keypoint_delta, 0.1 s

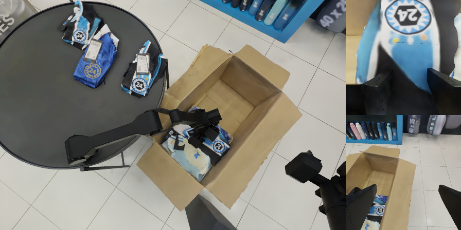R 368 466 0, 41 65 63, 85 -2 -53, 86. L 176 1001 144, 35 89 -28, -66 2 -75, 42. Camera 753, 0 97 26, 100 0 0

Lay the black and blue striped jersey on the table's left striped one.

R500500500 L500505500497500497503500503
